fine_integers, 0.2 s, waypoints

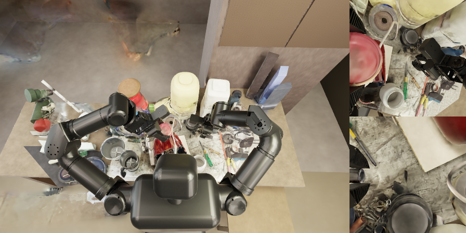R 419 -183 76, 4 15 -99, 97 -24 0, 24. L 330 48 328, 21 -48 -85, -92 -39 -1, 77. Camera -88 2 1229, 49 0 -87, -1 -100 0
41930,-18286,7591,-23973,-18686,-1837,2351,32954,4832,32780,23065,-15316,6582,7703

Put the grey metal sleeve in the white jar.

36766,-17648,11984,-20477,-17117,-3877,1042,32959,4861,32738,23215,-15168,6464,5958
